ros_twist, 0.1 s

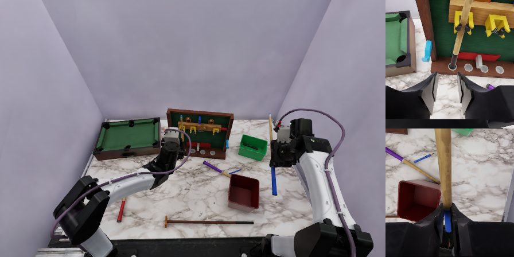R 290 -349 214, 49 4 -87, -1 -100 -5, 14. L 422 62 164, 96 -9 -27, -8 -99 7, 32. Camera -96 -5 840, 68 -2 -73, -2 -100 1

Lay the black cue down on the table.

right_twist: {linear: {x: -0.019, y: -0.099, z: -0.087}, angular: {x: -0.13, y: 0.27, z: -0.02}}
right_gripper: {position: 0.000}
left_twist: {linear: {x: 0.018, y: -0.021, z: 0.034}, angular: {x: -0.06, y: -0.45, z: -0.02}}
left_gripper: {position: 0.033}
